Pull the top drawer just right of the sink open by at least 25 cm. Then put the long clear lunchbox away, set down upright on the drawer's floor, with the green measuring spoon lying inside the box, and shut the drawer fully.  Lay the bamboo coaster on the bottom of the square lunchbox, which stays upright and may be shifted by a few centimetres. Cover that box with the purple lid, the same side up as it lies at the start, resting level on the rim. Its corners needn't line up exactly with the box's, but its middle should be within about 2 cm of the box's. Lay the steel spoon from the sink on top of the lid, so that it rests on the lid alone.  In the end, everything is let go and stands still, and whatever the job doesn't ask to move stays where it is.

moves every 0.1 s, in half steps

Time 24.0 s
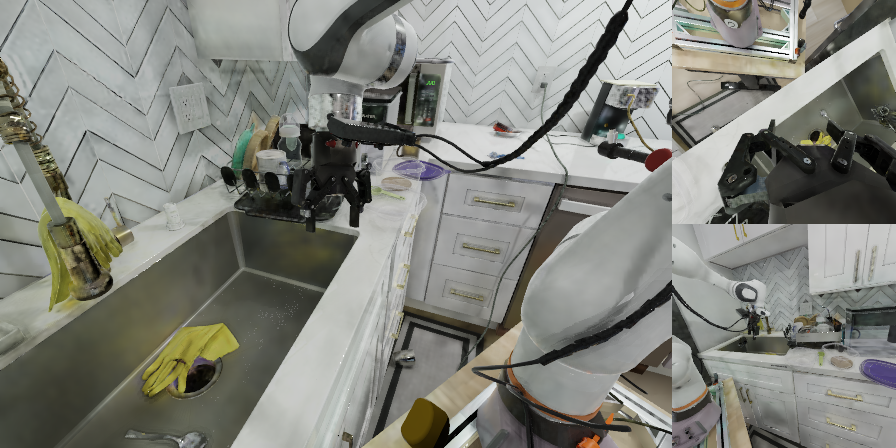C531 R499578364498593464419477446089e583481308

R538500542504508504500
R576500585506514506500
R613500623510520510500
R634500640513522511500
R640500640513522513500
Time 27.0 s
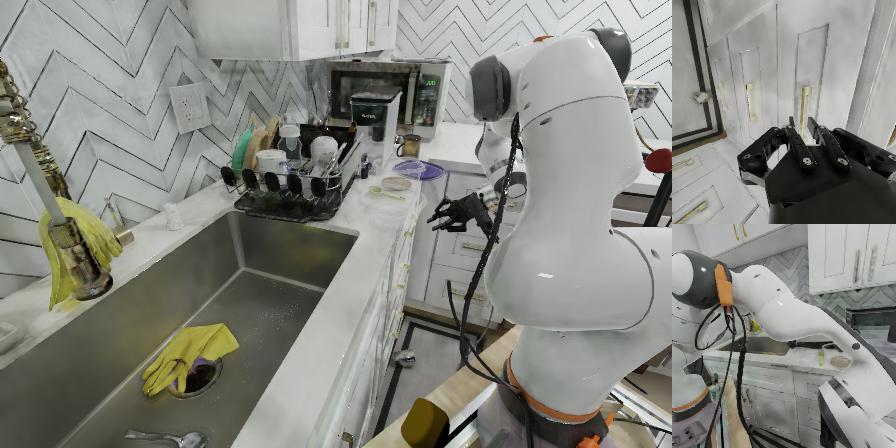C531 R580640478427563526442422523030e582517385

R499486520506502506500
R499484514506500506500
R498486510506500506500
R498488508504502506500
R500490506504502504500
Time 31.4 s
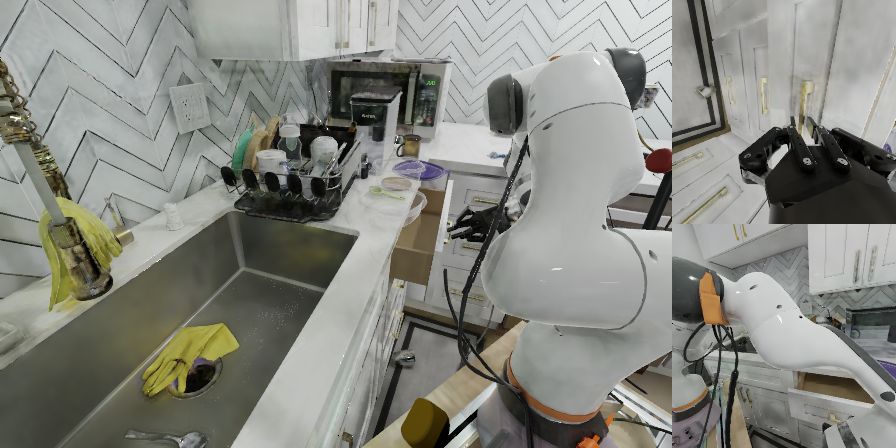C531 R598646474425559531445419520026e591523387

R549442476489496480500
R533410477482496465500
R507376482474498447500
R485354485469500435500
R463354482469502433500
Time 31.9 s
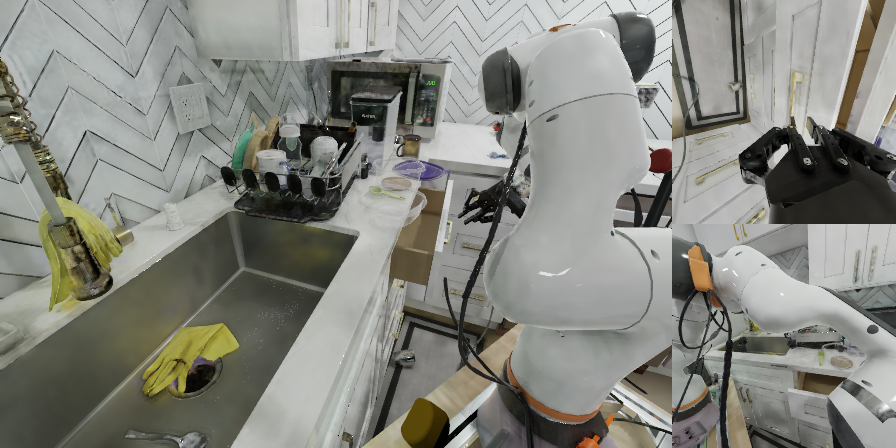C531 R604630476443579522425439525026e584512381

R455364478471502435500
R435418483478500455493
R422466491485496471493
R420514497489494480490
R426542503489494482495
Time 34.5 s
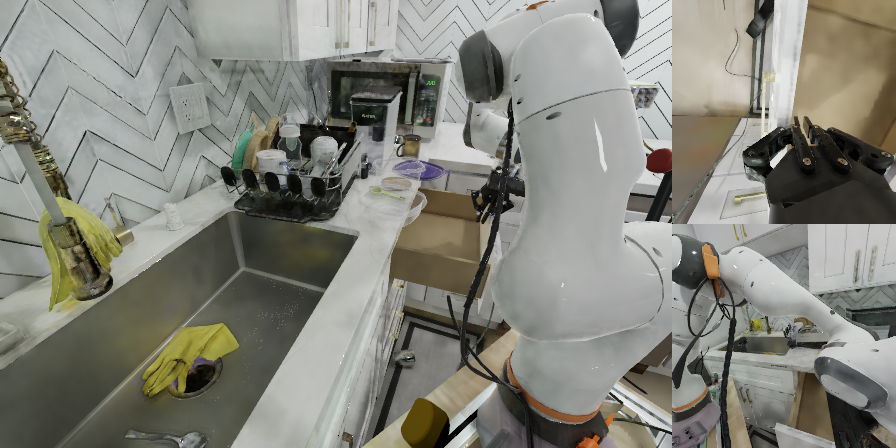C531 R617632469482598507406481527014e573507378

R511496472494498498500
R509496472494498498500
R509494476
R507494484
R506494492
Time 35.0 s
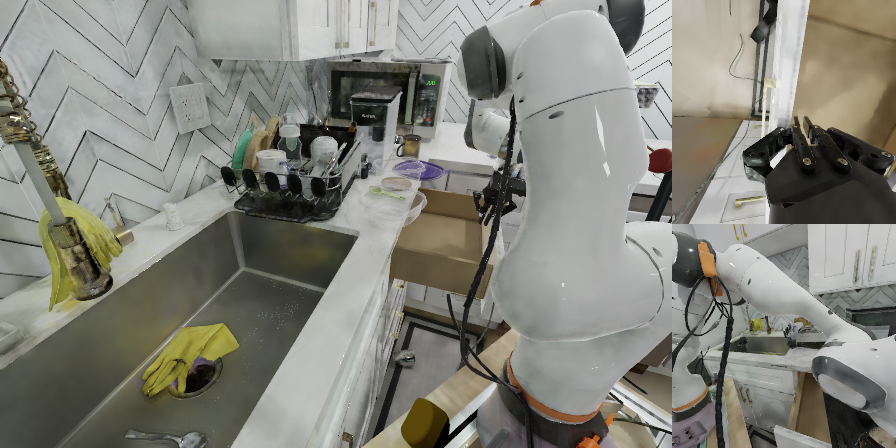C531 R618631466483598504405482526014e573506376

R504496498
hold
R498500504
R498500506
R498500506
R498500506
R498500506
R498500506
R498500506
R498500506
R486462509
R474424511
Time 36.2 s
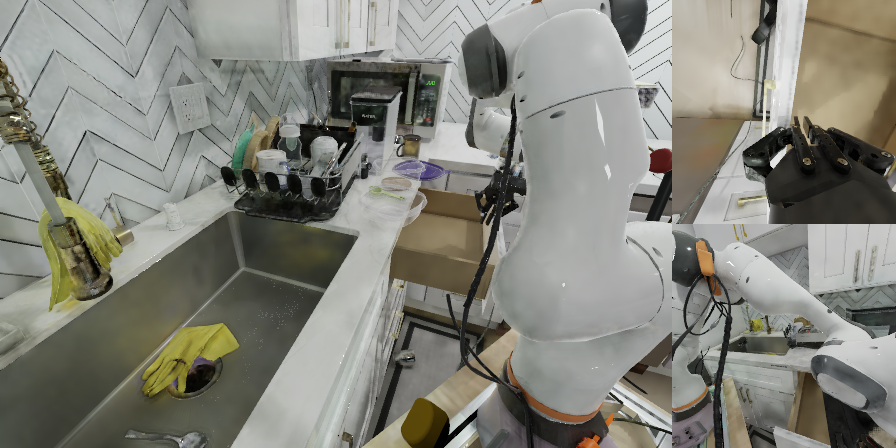C531 R619631465483599504405483527014e573505376

R451384520502492498500
R431360527502486498500
R417350534502480496509
R411350536502478496509
R410358540500476494511
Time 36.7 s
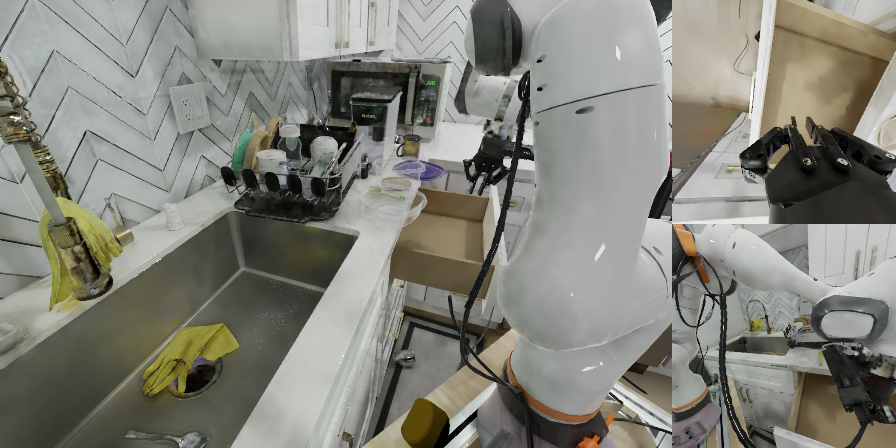C531 R606604471487599503402487516024e570497366

R410364542500476492500
R404382546500474490509
R396396553500472490505
R380418559497470488508
R369434568497468488500
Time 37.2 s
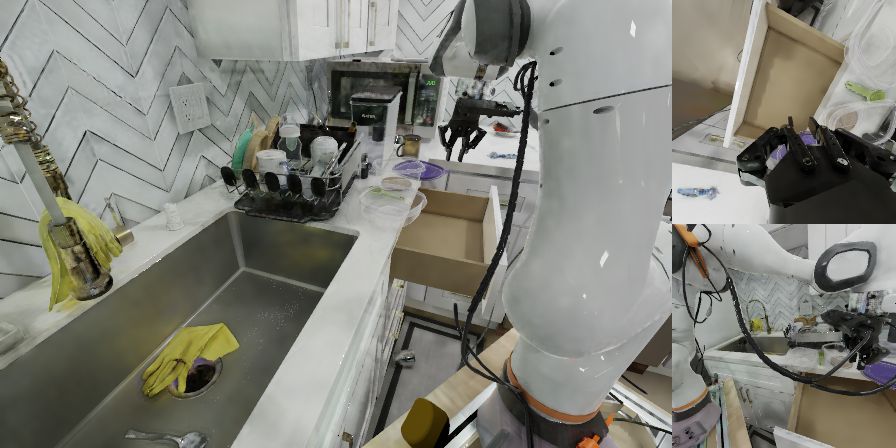C531 R587582479493600502400493499035e567495362

R371452570497468488506
R379468571497470488500
R411486560497476488500
R438496551498482490500
R468504535498490494500
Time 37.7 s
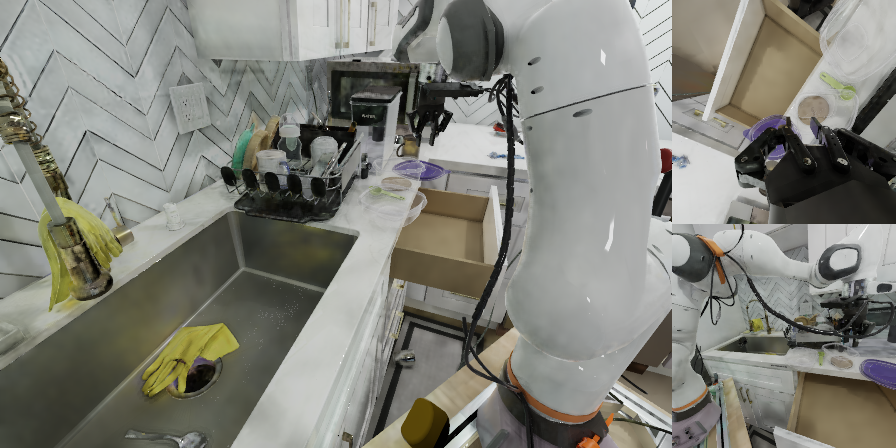C531 R568575488499600501401499484039e561499367

R483506525498494498500
R491508516
R493506512
R492506510
R492506510
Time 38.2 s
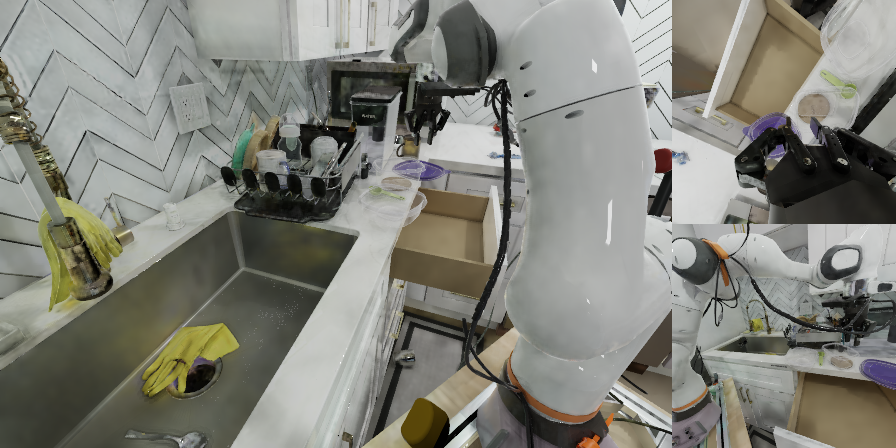C531 R568575489501600500401501483039e560501369

R490508508
R492508506
R494506504
R496502502
R496498500
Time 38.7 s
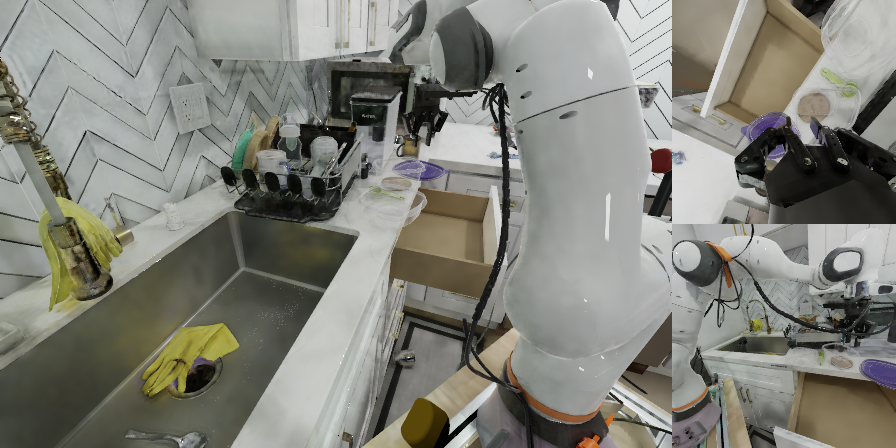C531 R567576490501600500402501483039e560502370

R496496498
R496498498
hold
hold
hold
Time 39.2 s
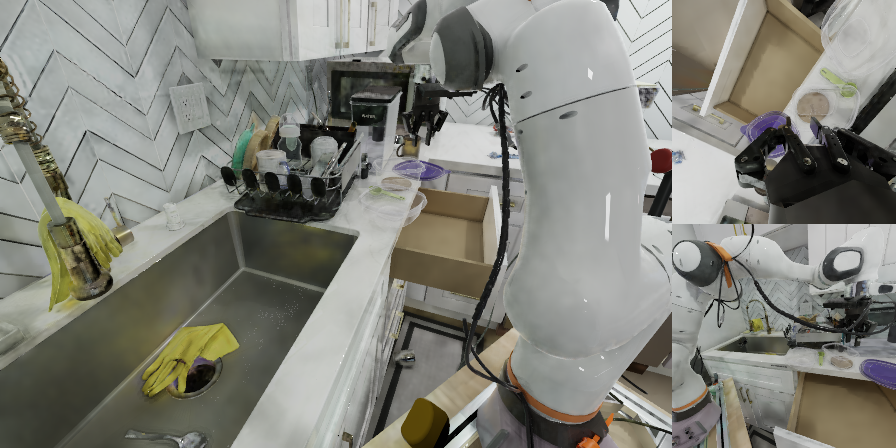C531 R567576490500600500402500482039e560502370

hold
hold
hold
hold
R506534494
R510570492
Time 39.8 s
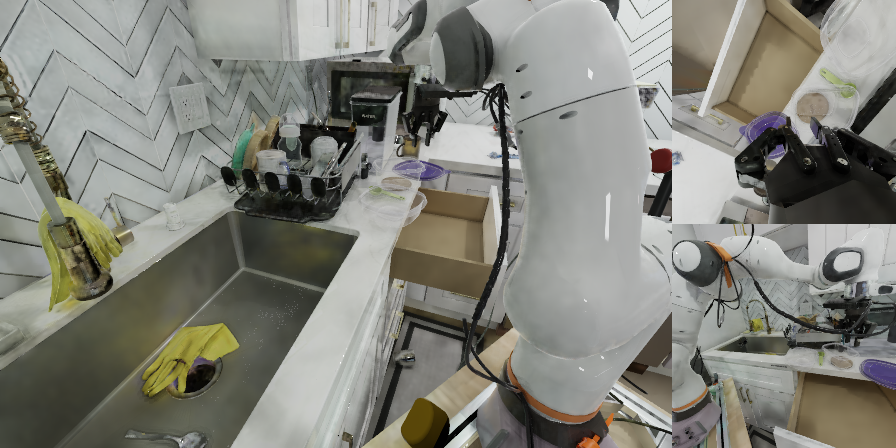C531 R567577490500600499402500482039e560502371

R510594492
R508606496
R504588500
R500566502
R498538504
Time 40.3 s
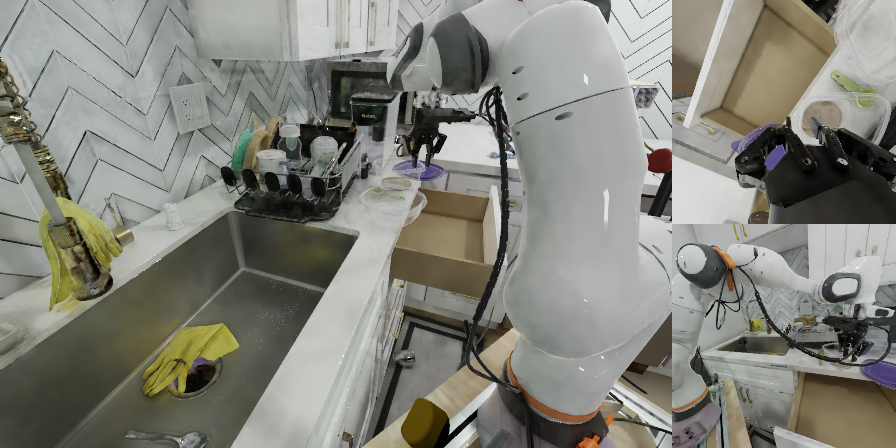C531 R568593488500600498402499482039e559503372

R498518506
R498506506
R498504508
R498504506506500500461
R498506504504500500461
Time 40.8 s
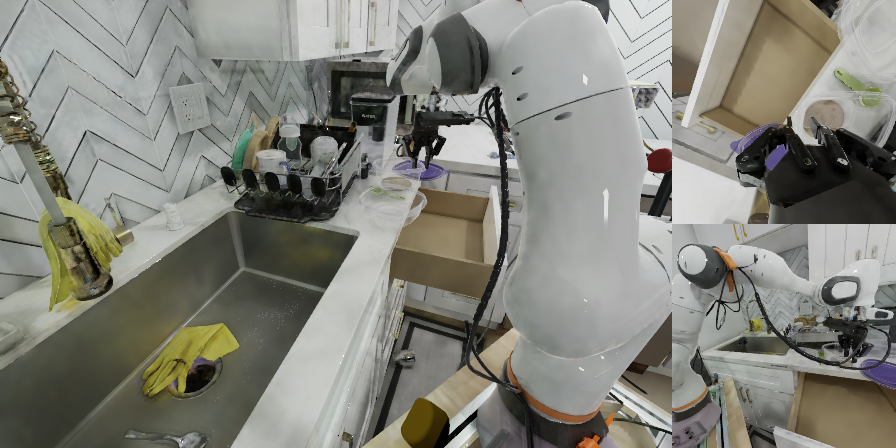C531 R568594489500600499402499482037e559504372

R498506500502500500464
R498502498500500500473
R498500498500500500482
R498498498500500500488
R500474498500500500488
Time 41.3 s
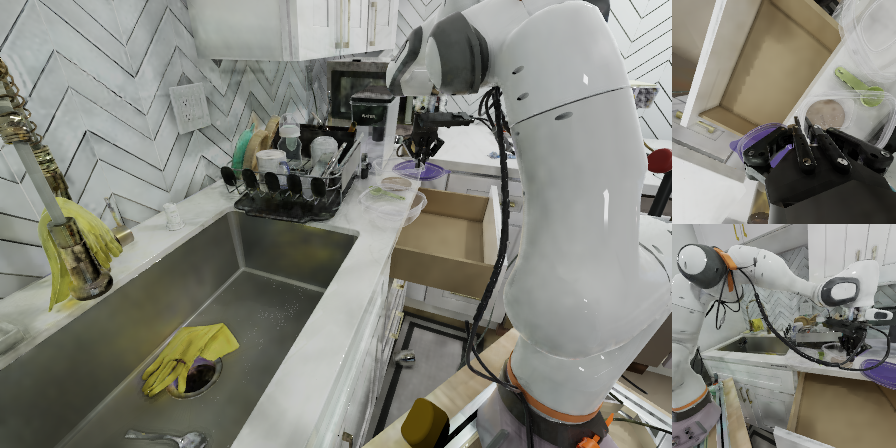C531 R568594489499600500402499482013e559503371

R500452496500500500488
R502444496
R504444494
R506458494
R510474496496500496490
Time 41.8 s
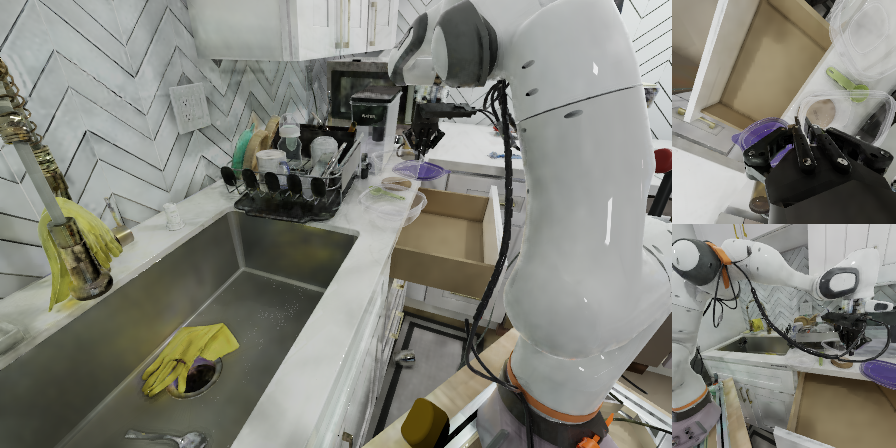C531 R567587489497600502402497482012e560501369

R510486498496500494490
R512492497494500494490
R512492497494500494490
R512492499496500494490
R512492503496500492490
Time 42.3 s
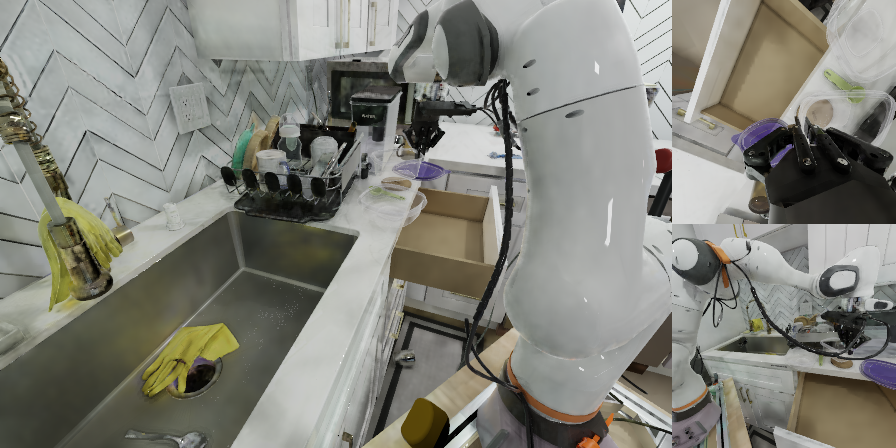C531 R566586488497600501402497481012e561501369

R514494505498500494490
R510500506
R508504506
R504506504
R502504502
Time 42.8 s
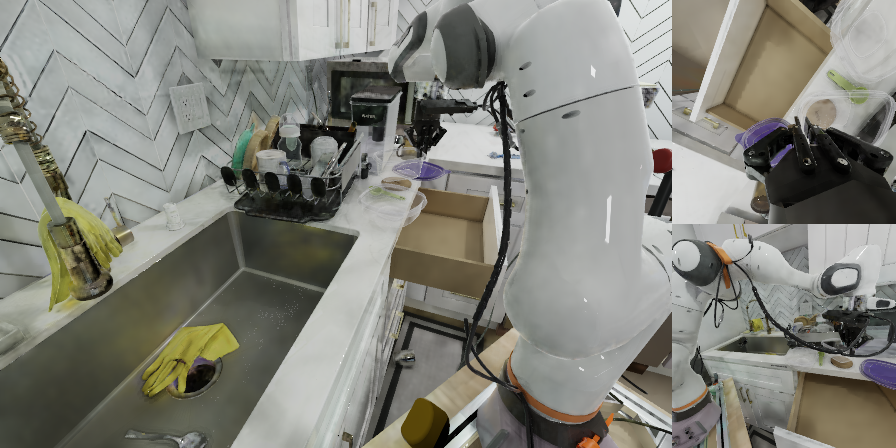C531 R568586489499600500402499481012e560502370

hold
hold
hold
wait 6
R540498500500478500490
R582498500500456500490
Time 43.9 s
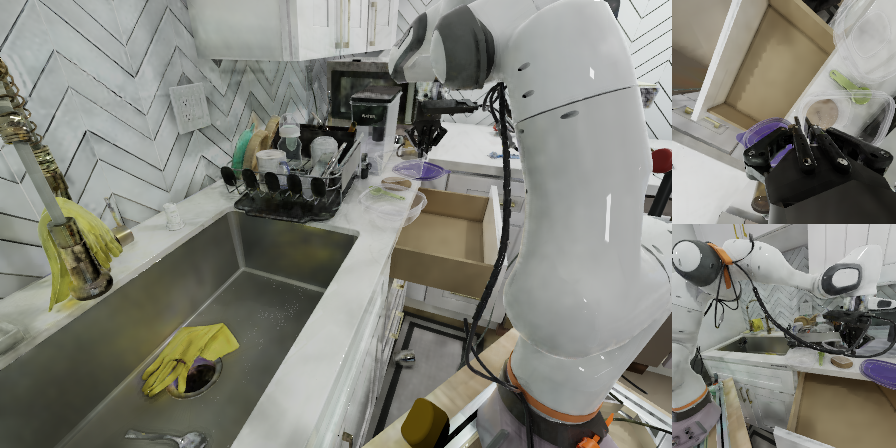C531 R570586489500600500403500478012e561502370

R618498503500436500490
R634498504500426502490
R632502504500422502490
R622506507500420502490
R602526508500428502490
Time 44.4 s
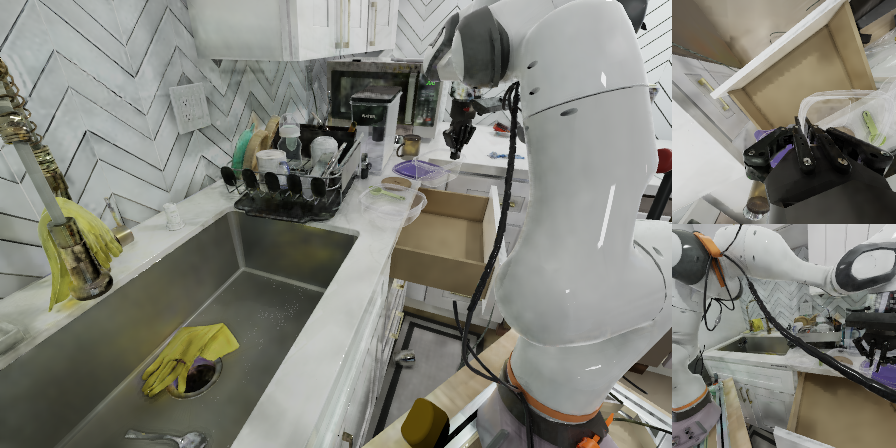C531 R597586489500600500420500440012e570502373

R587544512500436502490
R563574513500448502490
R547598518502458500490
R525626521504470500490
R509648520504480502490
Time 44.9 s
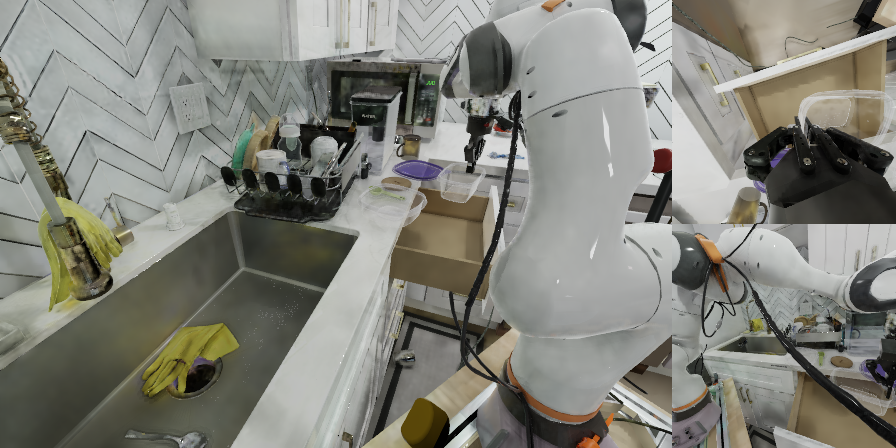C531 R609599489501600498438499422012e574507378

R497662514504488504490
R493666512504492506490
R492664510506494506490
R494662510506494506490
R494646510508494506490
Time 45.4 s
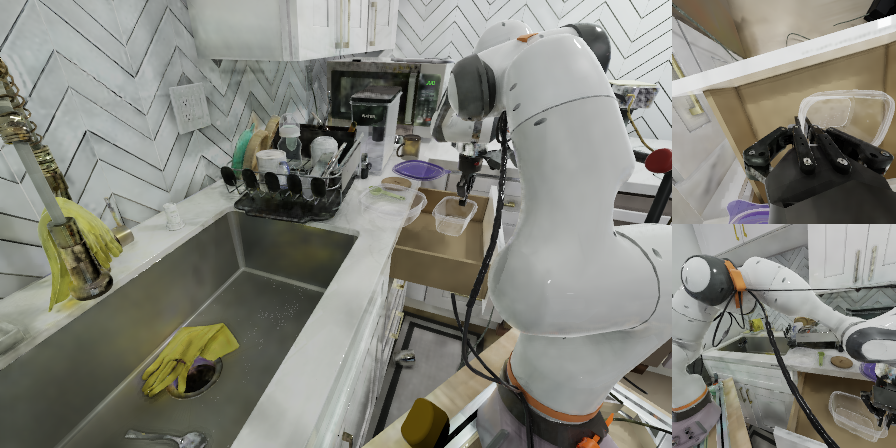C531 R609629489502600497440499420012e574517385

R494632510508496506490
R496600510508496506490
R496574510506496506490
R496546510506496506490
R497528514508496508490
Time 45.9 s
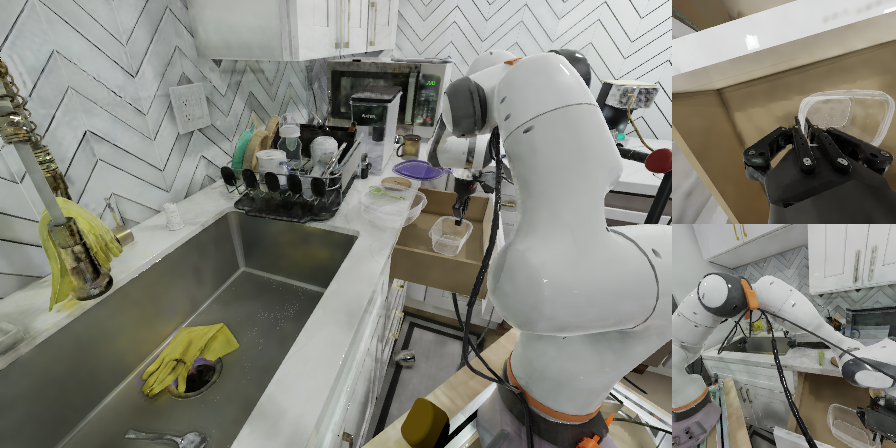C531 R609646488503600496441498420012e574524390

R497516516508496508490
R497512516508498508490
R497512516508498506490
R495512516508496506490
R495514516508496506522
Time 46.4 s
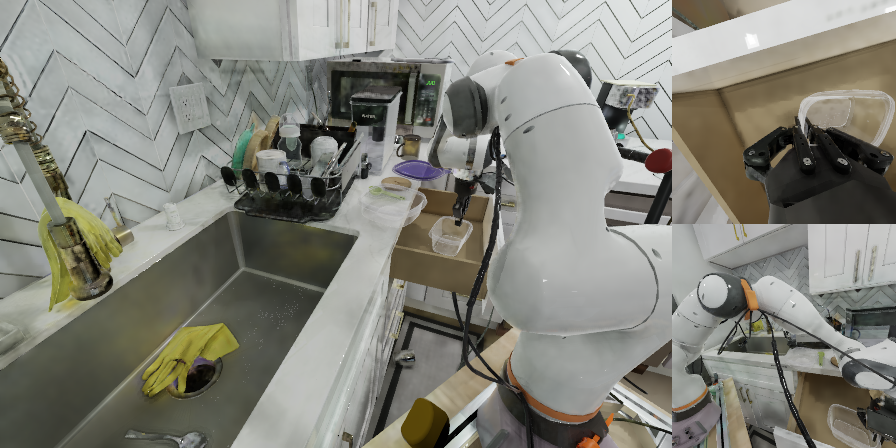C531 R609646488502600497441498420012e575525390

R495516514508496506522
R498514510506498504522
R500512504502498502513
R500506504502498502505
R498502504
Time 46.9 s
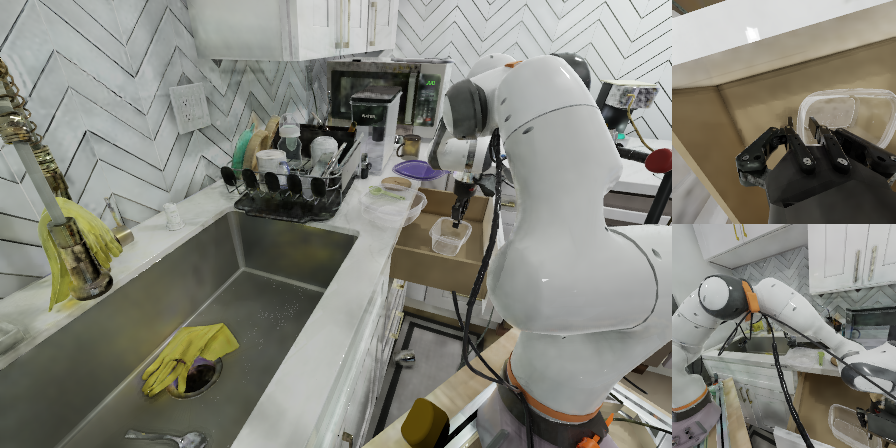C531 R608648490500600499442500419034e575526390

R498500504
hold
hold
hold
R500454500
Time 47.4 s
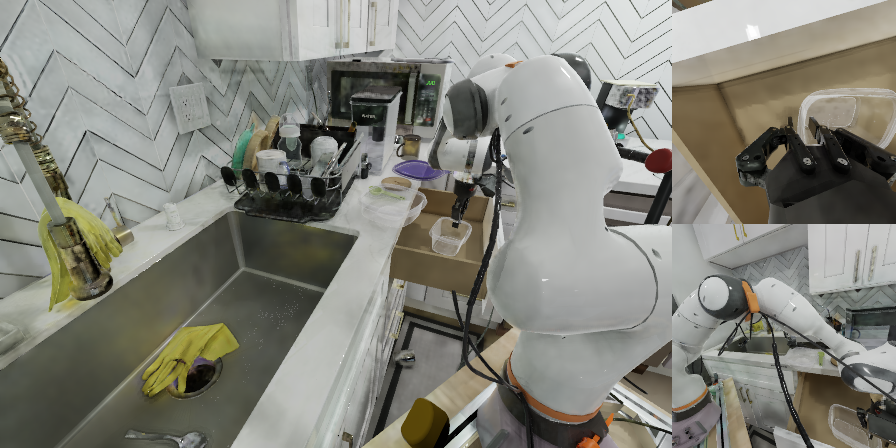C531 R608648490500600500442500419034e575526390

R500410500
R483366487500498502500
R469336467500498502500
R447322442500494502500
R428324417502490502500
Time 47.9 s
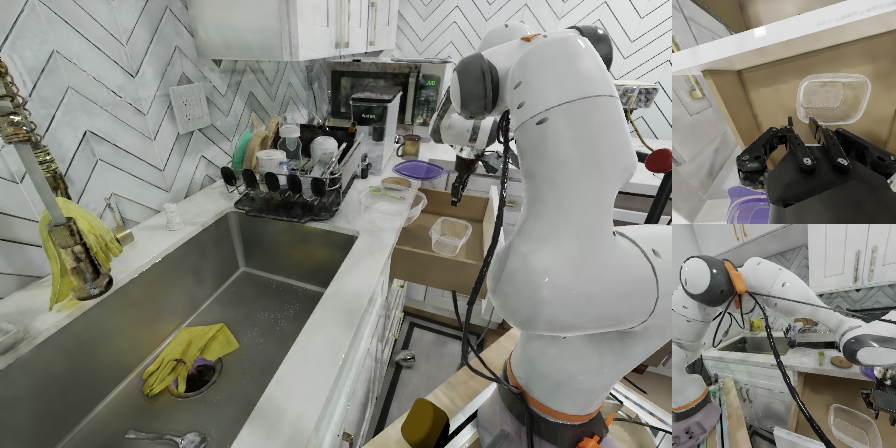C531 R604624494496600506444503417034e575514383

R410336400502490502500
R401350388502490502500
R391374385500492502500
R385396385500494502500
R375426389500494502495
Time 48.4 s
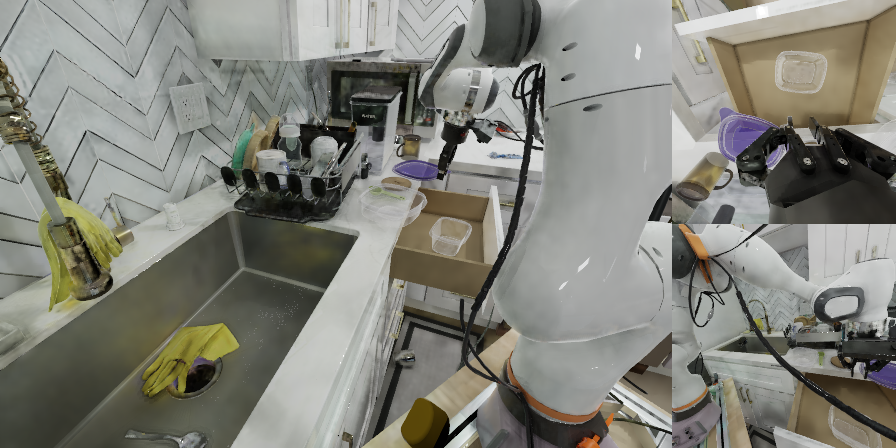C531 R583598484492599512451506413034e571495364

R365450394502494500495
R358468402504496500500
R354480408506496500500
R364486416506496500500
R381488423506498500500
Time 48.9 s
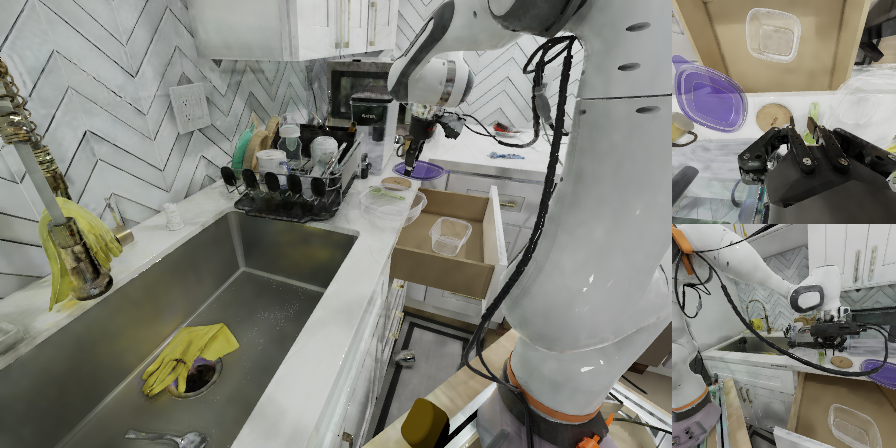C531 R553591472487598515457508410029e569488350

R419490437
R452492448504502498500
R484496463
R505498470500506496500
R513500475500506494500
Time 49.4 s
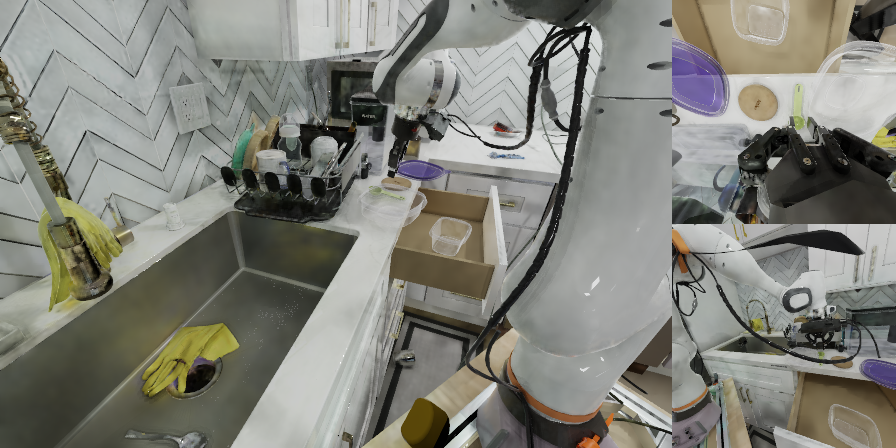C531 R542590467485598517459509409029e568486345

R513502477500506494500
R513502479500506494500
R511502479500506494500
R507500482
R503498486
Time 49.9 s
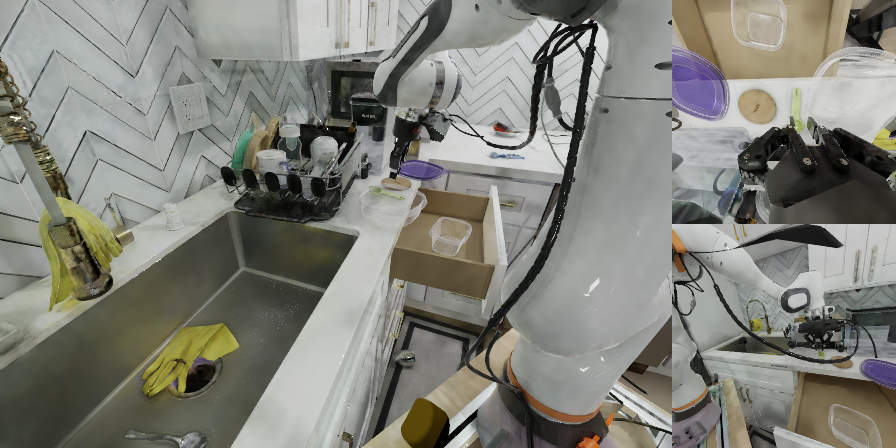C531 R543590465488598517458510410029e569485344

R504498492
R504500498
R504502502
R502502504
R500502504
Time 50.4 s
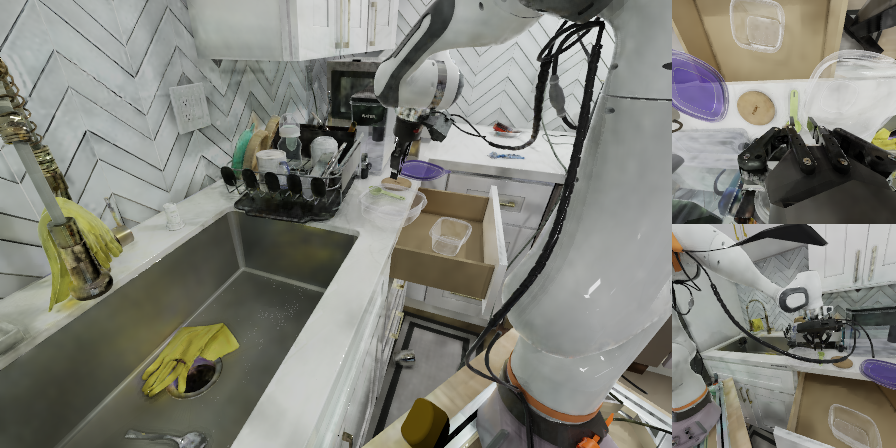C531 R544590464489598517457510410029e569485343

R500502504
R500502504
R500502504
R500502504
R500502504
R500502504
R499508526472494505500
R500512544450490508500
R496510550448488510500
R491518572440486513500
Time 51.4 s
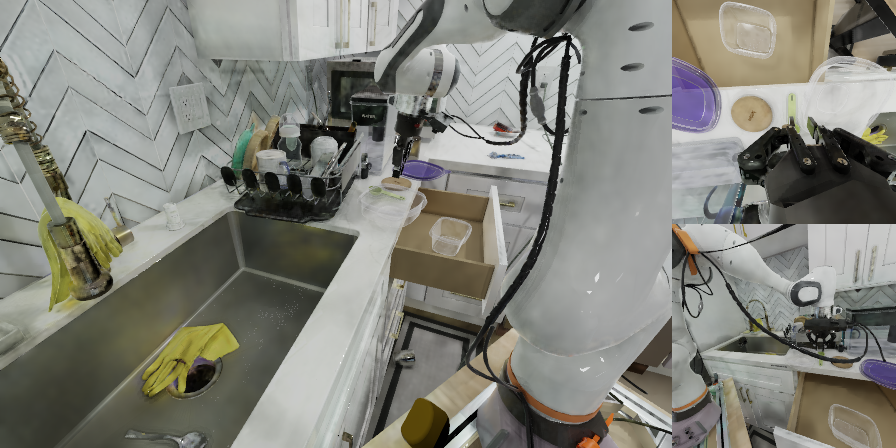C531 R545590465488599501458496409029e567488350

R485526571441486515500
R479524563447486514500
R472542545465488514500
R467558521479488513500
R462560498487490513500
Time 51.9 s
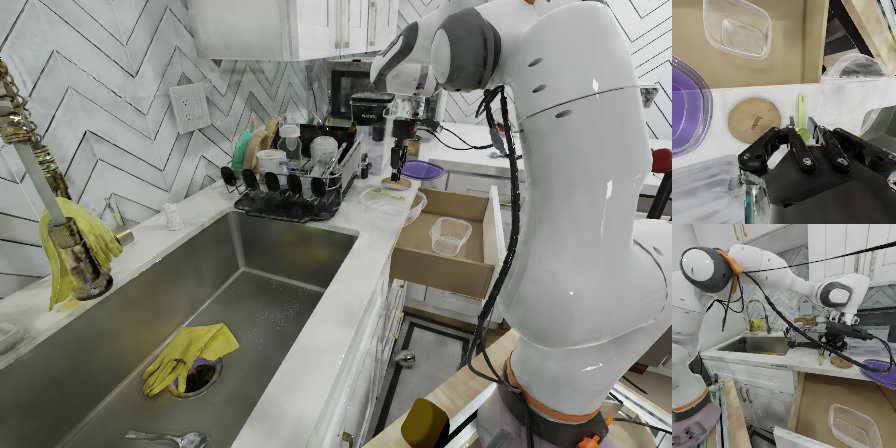C531 R546599473487596474461471413029e561505374

R461550482491492514500
R465536481495496514500
R469528483497496514500
R473520483499498514500
R475516485499498514500
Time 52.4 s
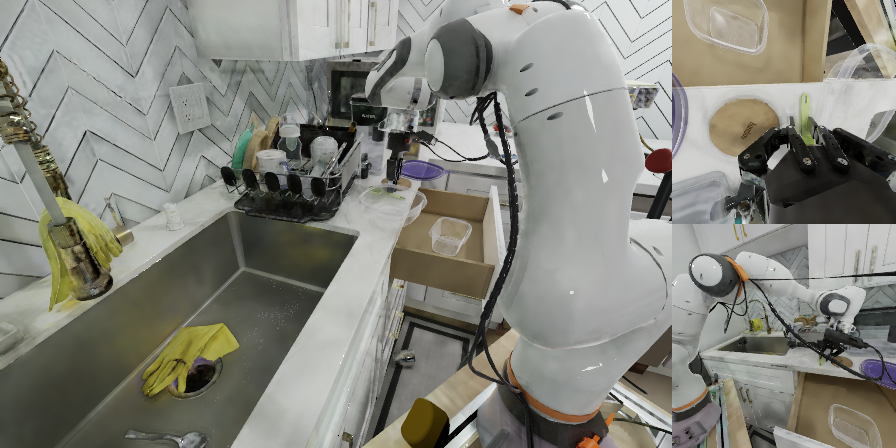C531 R543606471487595470463468413029e560508376

R475508487499498514500
R476504489501496514500
R478502491501496514500
R478502491501498514500
R478504493506498510500
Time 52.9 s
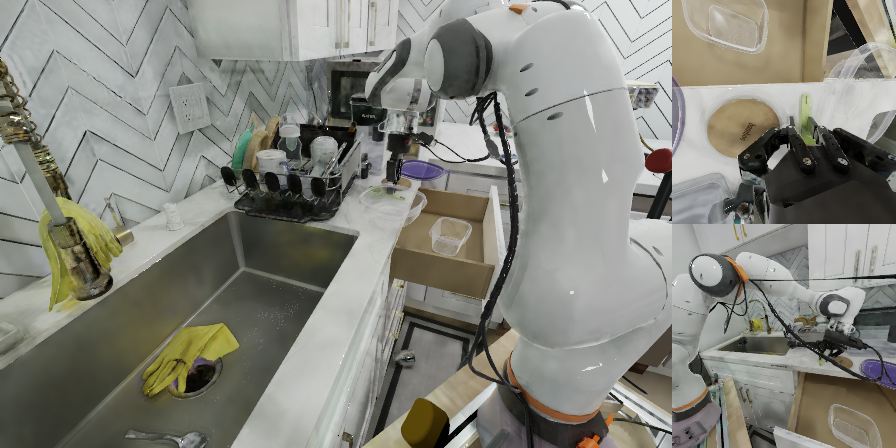C531 R543607471487595471463468413029e560507375

R480504495514498507500
R484506495520498503500
R488506495522498499500
R496508496518498497500
R506510498516498495500
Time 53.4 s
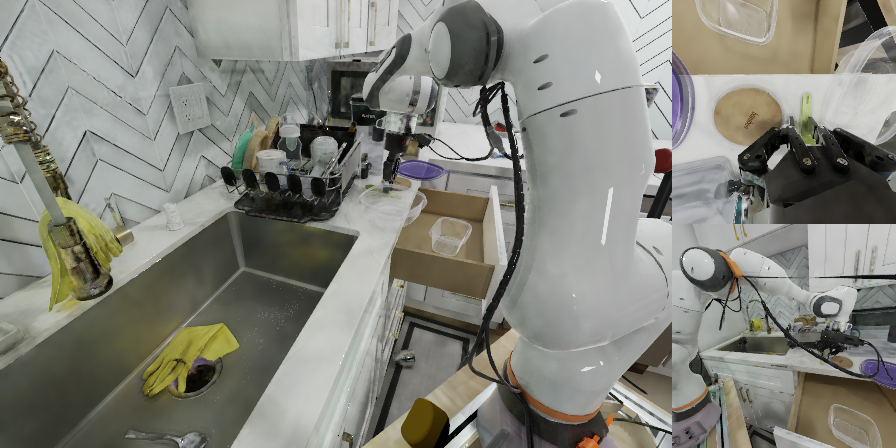C531 R540607473486598483463479410029e560503371

R510510498512498493500
R512512497508498494500
R512512495504500496500
R512512495
R512512493
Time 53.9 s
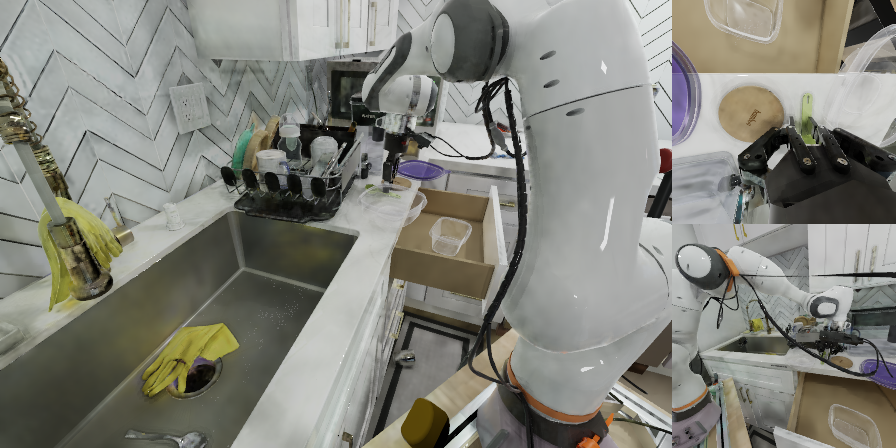C531 R541606474487598487463483409029e560501369

R512512493
R512508493500500496471
R510506494500500496471
R510506494500500496474
R510510494500500496483
